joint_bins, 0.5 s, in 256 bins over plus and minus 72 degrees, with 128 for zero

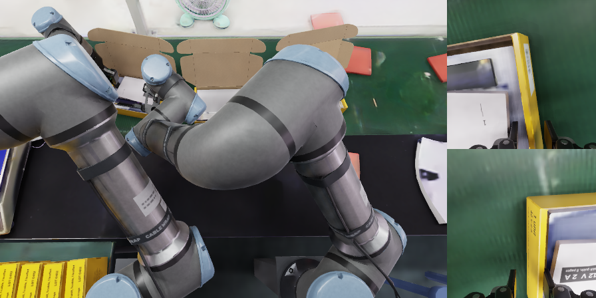R joints -42 -136 -93 -24 82 240, 620 212 48, 30 13 -95, 21 96 20, 30. L joints -59 -137 -81 -59 79 -129, 685 412 43, -1 -22 -98, 34 92 -21, 30. Camera 105 10 903, 35 -1 -94, -1 -100 1

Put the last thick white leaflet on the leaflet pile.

128 128 129 127 128 128 86 128 128 128 128 128 128 86
